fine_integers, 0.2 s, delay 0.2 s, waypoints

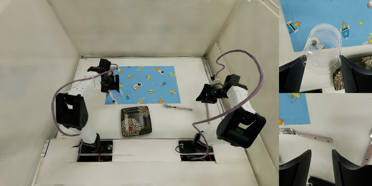R 269 -360 111, 43 33 -84, -9 -91 -41, 41. L 343 212 107, 30 -17 -94, 3 -98 18, 69. Camera -111 43 853, 50 -1 -86, -1 -100 0
26941,-36040,11126,-26769,2460,-5892,4079,34283,21243,10676,29306,800,4438,6879

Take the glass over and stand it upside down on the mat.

24479,-40243,7725,-28769,2600,-5344,4192,34385,22416,10107,30489,423,4519,2762
